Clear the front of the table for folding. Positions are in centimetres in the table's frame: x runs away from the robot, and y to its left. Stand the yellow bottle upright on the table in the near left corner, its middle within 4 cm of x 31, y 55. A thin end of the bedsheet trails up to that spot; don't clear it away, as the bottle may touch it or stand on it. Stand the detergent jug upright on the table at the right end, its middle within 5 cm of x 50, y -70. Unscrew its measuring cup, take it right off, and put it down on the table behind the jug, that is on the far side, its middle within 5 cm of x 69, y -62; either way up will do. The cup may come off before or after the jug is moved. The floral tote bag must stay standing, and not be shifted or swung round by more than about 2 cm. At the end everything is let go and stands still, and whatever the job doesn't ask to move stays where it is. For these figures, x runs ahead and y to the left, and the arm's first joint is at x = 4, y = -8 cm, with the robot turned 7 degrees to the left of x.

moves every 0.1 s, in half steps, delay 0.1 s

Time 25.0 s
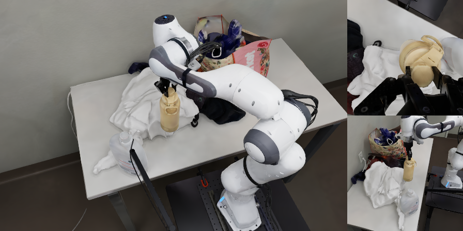C554 R492733440504600495428499431041e570673355

R405454505503480499490
R403454508503482499490
R404454511504482500490
R404456513506484501490
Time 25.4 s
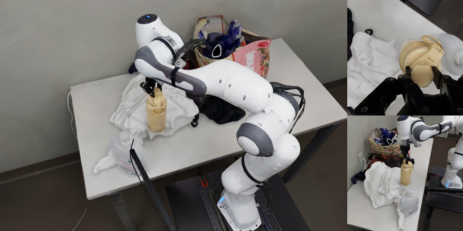C554 R477731438503600495436498423041e565673362

R403458515506486501490
R404462518508488503490
R401464519507488504490
R400466520508488505490
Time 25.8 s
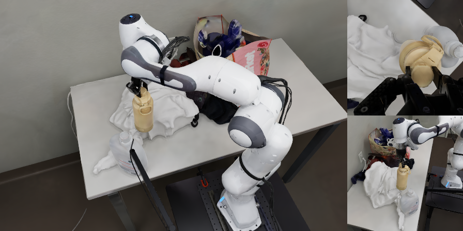C554 R461730437501600497444498417041e557675371

R399466522508488505490
R396470523510488506490
R393472520509490508490
R392478518509488508490
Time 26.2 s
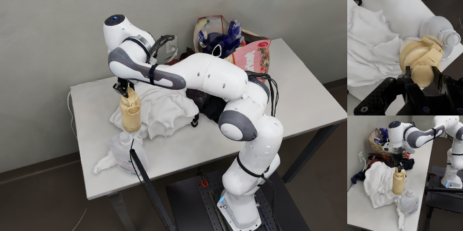C554 R449730437500600498450498413041e551678378

R393482513508488510490
R394488507507486507490
R396492504507484504490
R400498499505482503490
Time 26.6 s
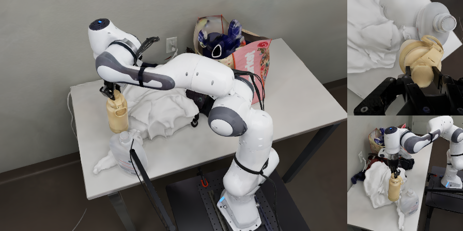C554 R433733436497600499459498409041e541683384

R404504495505482503490
R411508492504480500490
R416510490503480499490
R420512485503478499490
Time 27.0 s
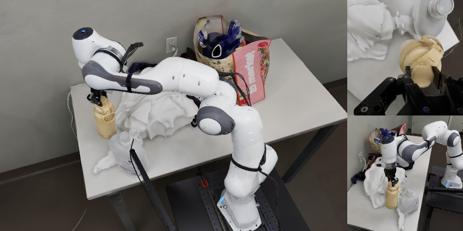C554 R420739432497600500467499406041e532689388

R423514483503476499490
R429516477503476499490
R437518473503476499490
R448520465502474497490
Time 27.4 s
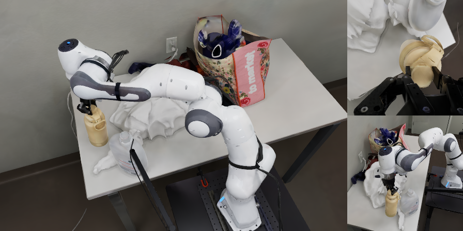C554 R409746426498600499478498403041e523697390

R457522459504472493490
R469524455504472490490
R477524450504472490490
R488524448504474490490
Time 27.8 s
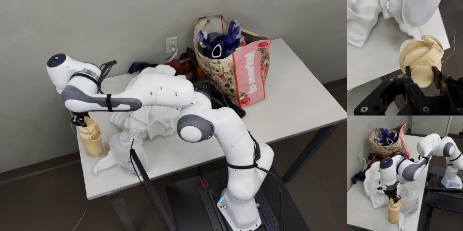C554 R402756415504600498493498400041e515703388

R497524448504474490490
R503526450505474489490
R508530453506474490490
R511516474507480493490
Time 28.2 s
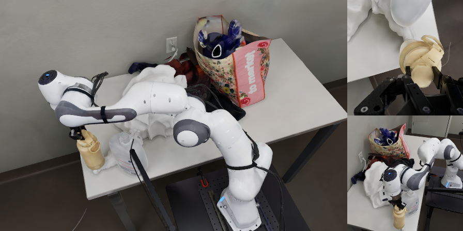C554 R400764405508600497503497400041e512706386

R511518486508486495490
R509516501507490497490
R506516506507492500490
R505510508506492501490
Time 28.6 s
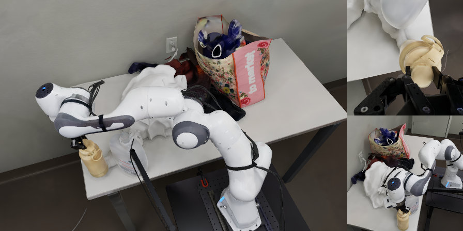C554 R401771399513599498510497401041e511707385

R503508511508494503490
R503502514508496503490
R503498518507496504490
R504494519507498504490
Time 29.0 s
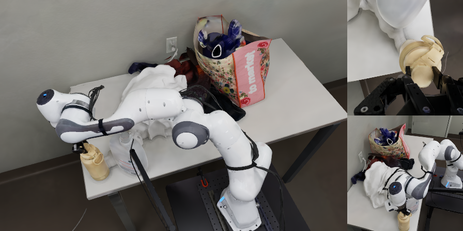C554 R401776397514599498512497401041e511707385

R505486522507498504490
R507488523507498504490
R507494523506498501490
R507500523506498501490
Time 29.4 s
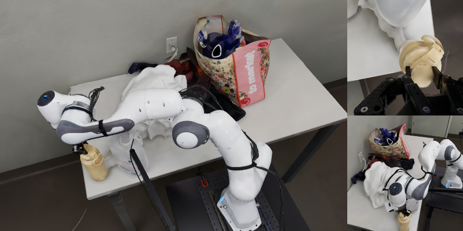C554 R400777397513599498512497401041e511707385

R507500523506498501490
R507500523506498501490
R507500523506498501490
R507500523506498501490
R507500523506498501490
R506500520506498501490
R506500520506498501490
R507500519506500501490
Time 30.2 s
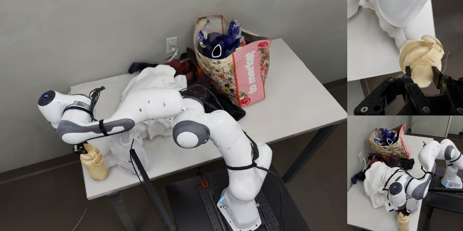C554 R401777398513599499512497401041e511706385

R507500516
R507500516
R506500513
R504500509
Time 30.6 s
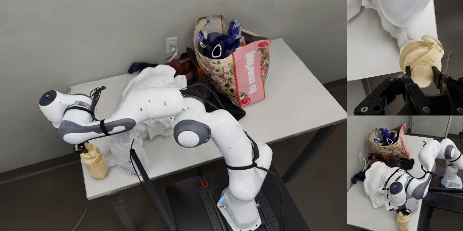C554 R401778399512599500513499401041e512705386

R504500505
R502500504
R502500504
R502498504501500498540
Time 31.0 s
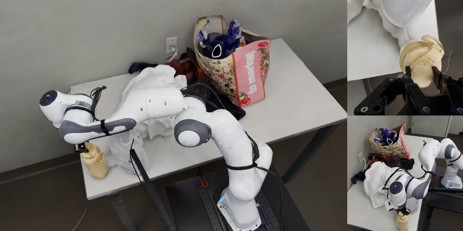C554 R401778399512599501513499401041e512705386

R502498504501500498540
R502496504501500498540
R500490496498500499539
R498468492497500501530
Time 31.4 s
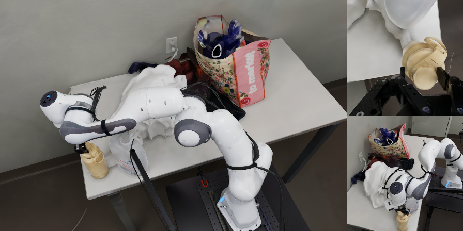C554 R402778401512599503513501401063e512705386

R496446491497502501521
R498424499497502501512
R500408507
R503410521
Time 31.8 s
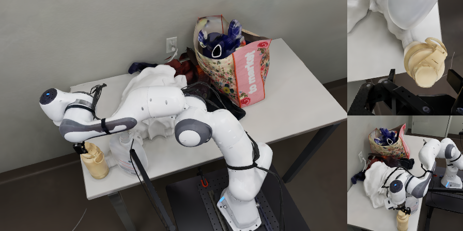C554 R402774402512599503512502401088e513704386

R503418533
R502440532494498499500
R500458526494498499500
R497472517494498499500
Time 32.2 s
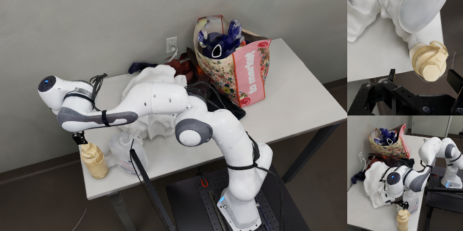C554 R404764408512599504511503401088e513704386

R495480508494498499500
R492482505494498499500
R492482505493498500500
R492482502493498500500
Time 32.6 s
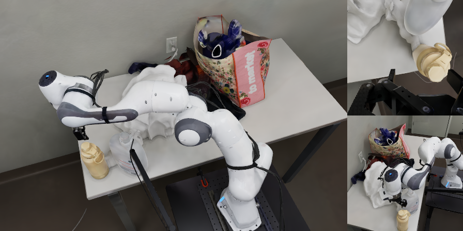C554 R404762411512599504511503401088e513704386

R492486497493498500500
R493488493494498499500
R494490491494498499500
R492490490494498499500
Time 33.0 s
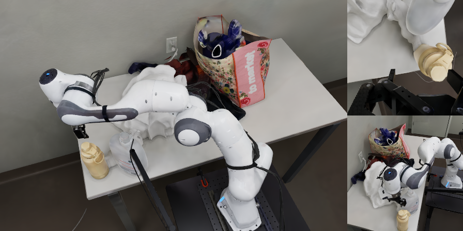C554 R404762412512599504511503401088e512705387

R492488490494498499500
R489486491494498501500
R487484494
R488480500497500505500
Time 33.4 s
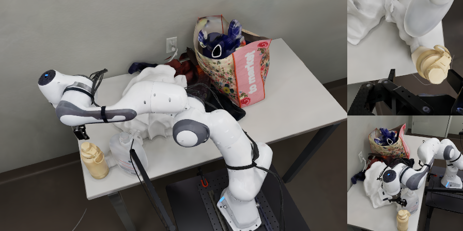C554 R404763411514599503513501401088e511707387

R492480502
R496484502
R498492499
hold
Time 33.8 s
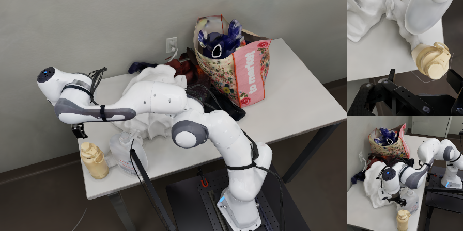C554 R403760412512599502513500401088e510708386

hold
R501504498
hold
hold
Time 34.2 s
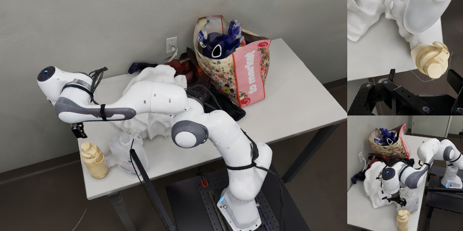C554 R403760411512599501513500401088e511707387

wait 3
R511498505498494503500
R521496511497486508500
R537492523494474513500
R555486529494466517500
R571482530493460519500
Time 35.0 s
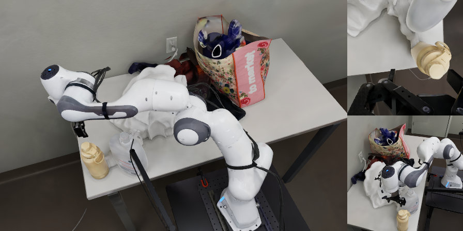C554 R403761413508600499520498402088e514704388

R580482526493458519500
R585486518496456518500
R584490512496456518500
R581494506497456520500
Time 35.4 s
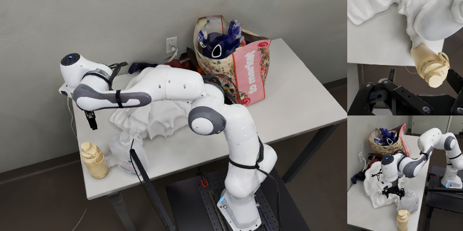C554 R411757419498600493540495409088e527694391

R579496502497456520500
R576496495497456520500
R575496493496456521500
R581496484497456520500
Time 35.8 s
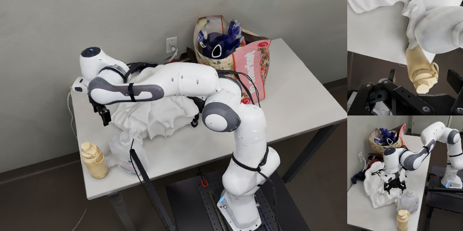C554 R420756422490599487560495420088e539686389

R585496480497458517500
R592496470498462515500
R590498462497466512500
R571500466501476510500
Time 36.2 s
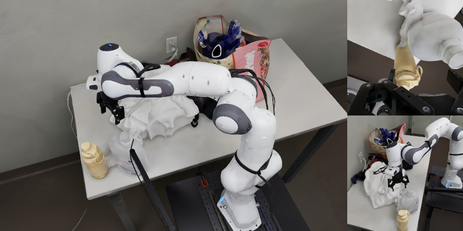C554 R431755419485596476577496436088e548680383

R563504464503480507500
R554506463504482505500
R549506462502482504500
R544506466502486504500
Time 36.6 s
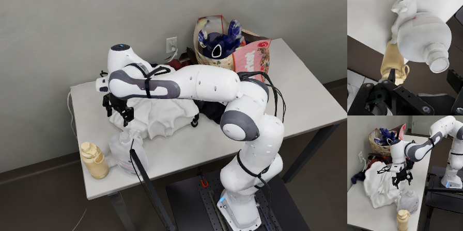C554 R437754416484595474582498443088e553677376

R537506474503490502500
R535504477502492501500
R533504481502492501500
R532504480502492501500
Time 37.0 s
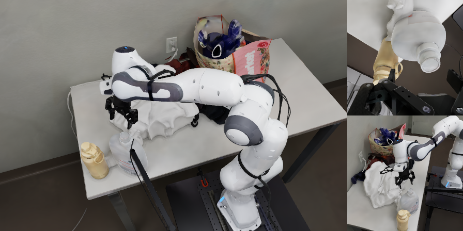C554 R441755413484595472585499447088e555676372

R533504481502492501500
R533504481502492501500
R529502483503492499500
R526502485
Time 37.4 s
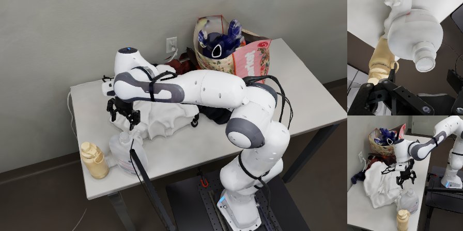C554 R443755411483594470587500450088e556675370

R521502489
R518502490
R517502492
R516502493
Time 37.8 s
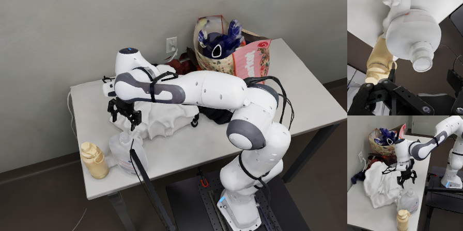C554 R444755410484594470588500452088e557675368

R513502494
R509502494
R505502496
hold
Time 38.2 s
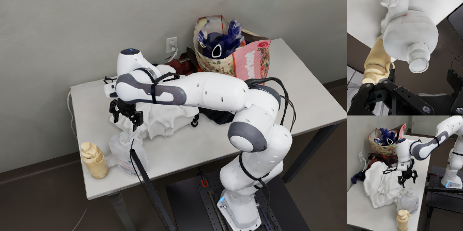C554 R446755410485595471588500452088e557675366

hold
R496500500
R494500501
R494500501
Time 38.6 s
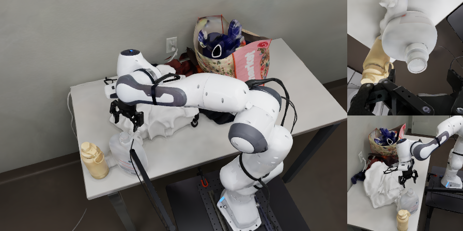C554 R446755409485595472588500452088e558674366

R494500501
R494500501
R494500501
R494500501
R496500502
R496500502
R496500502
R496500502
R496500502
R496500502
R496498502
R497498501
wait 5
R497520493
R495536490
R495538490
R499544487
R501544487
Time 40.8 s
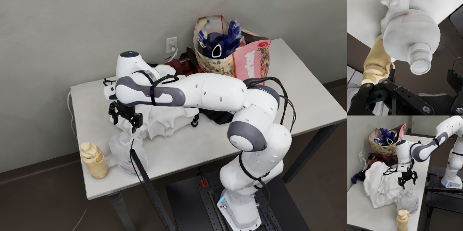C554 R445758409484594471588500452088e557675367

R501542487
R501538487
R503534488
R504528490
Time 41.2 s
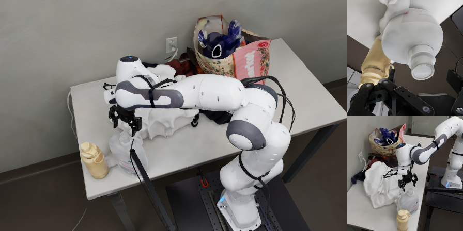C554 R444763408484594470588500452088e556675368

R504528490
R504528490
R504528490
R505524492503502499460
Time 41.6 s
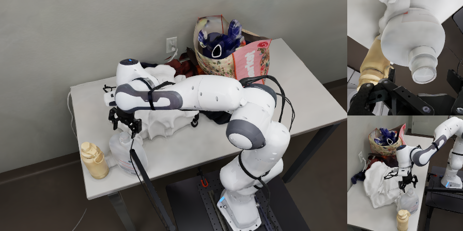C554 R443765407484594470588500452088e556675369

R507518493503502499460
R509512494503502499460
R509510494501500498460
R507508493501500498460
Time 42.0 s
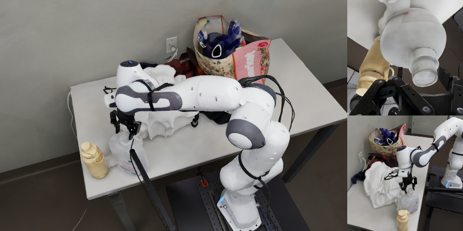C554 R443767407484594470588500452060e556675369

R507508493501500498460
R506508494503500499460
R507506497503502499460
R508506498501502498460
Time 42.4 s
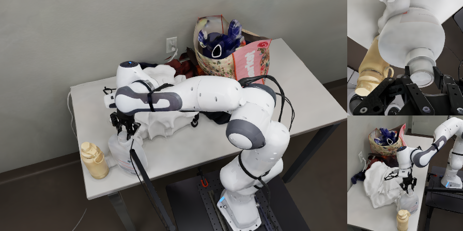C554 R443767406484594470588500452044e556675369

R508506498501502498460
R506506499
R504506500
R504506500
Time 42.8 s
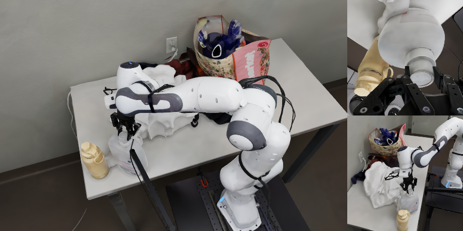C554 R443767406484594471588500452044e556675368

R504506500
R503506502
R503506502
R503506502
R503506502
R504506500
R504506500
R504506500
R503506502
R511486505
R519466507
R547444511499506497490
R574424513500508500490
R596426513500514500490
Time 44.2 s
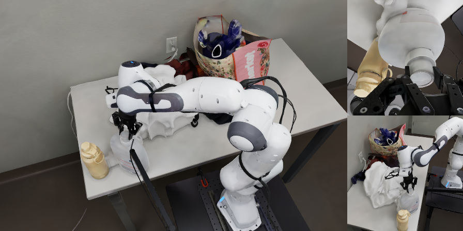C554 R446766407484594471587499451044e557675366

R608438508502516501490
R611454503504518500490
R613468504504520500490
R612474506503522499490
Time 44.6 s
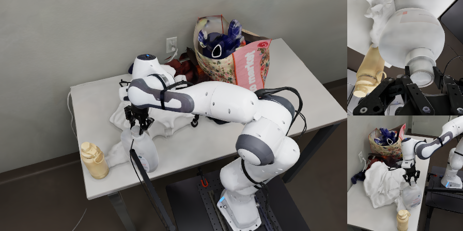C554 R459760409482594472582499443044e564674354

R610476509502522501490
R607476513502524501490
R606476515502528501490
R604476515502530501490
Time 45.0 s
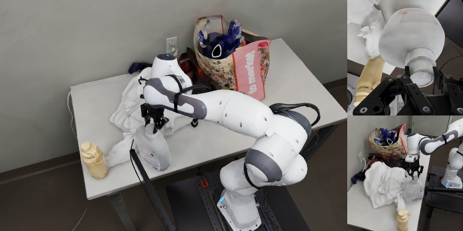C554 R474759411479594475574499433044e570675342

R603476517502532501490
R600476517502532501490
R598476516500534500490
R597476518500536500490
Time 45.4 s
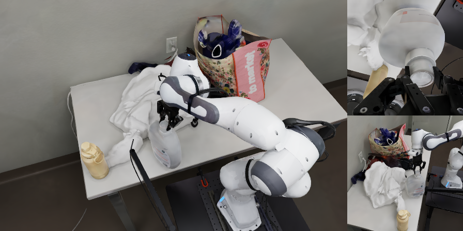C554 R489759415475594479564500423044e575678332

R597476518498538499490
R596476520499538497490
R599476522499538497490
R601476523500538496490
